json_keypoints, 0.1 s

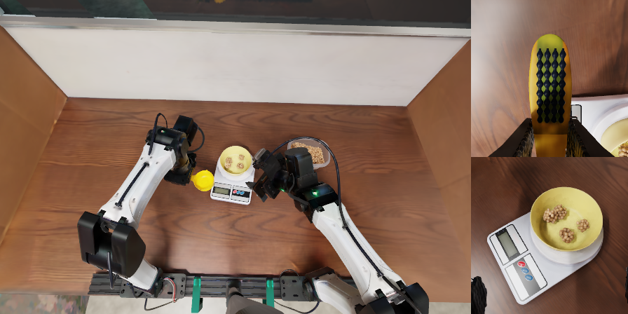R 323 -72 194, 49 55 -68, 78 -62 5, 95. L 316 165 163, 4 1 -100, 97 -25 3, 20. Camera 26 12 890, 45 -1 -89, 2 -100 2
{"right": {"points": [264.4, -138.7, 275.1, 277.9, -36.5, 191.0, 367.6, -108.1, 196.8]}, "left": {"points": [311.0, 163.2, 283.0, 335.0, 159.7, 163.8, 296.1, 169.6, 162.4]}}

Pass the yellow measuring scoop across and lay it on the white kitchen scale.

{"right": {"points": [233.8, -157.8, 272.5, 241.5, -45.2, 201.9, 336.3, -111.0, 201.6]}, "left": {"points": [328.0, 106.3, 281.7, 338.0, 101.3, 161.8, 321.3, 112.3, 161.6]}}
